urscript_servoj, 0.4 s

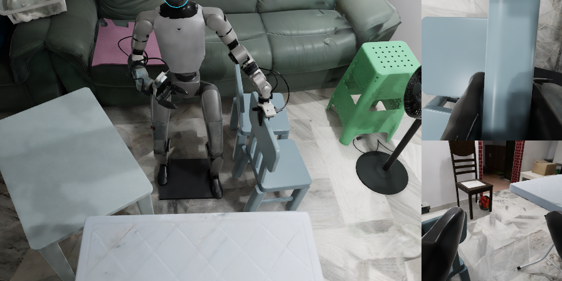R joints -7 -20 10 -19 18 20 41, 300 -2 909, 54 84 4, 84 -54 -1, 73. L joints -12 30 20 55 0 31 -30, 208 372 652, 39 8 -92, 20 -98 0, 24. Camera 1338 34 2011, -61 5 -79, 4 100 3
servoj([-0.1251, -0.3571, 0.1717, -0.3272, 0.3174, 0.3476, 0.7121]) # right
rq_move(17) # right
servoj([-0.2078, 0.5232, 0.3574, 0.9583, -0.0051, 0.5438, -0.5177]) # left
rq_move(176) # left

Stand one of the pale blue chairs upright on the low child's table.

rq_move(18) # right
servoj([-0.3102, 0.6338, 0.4417, 0.9472, -0.0765, 0.6338, -0.5804]) # left
rq_move(255) # left
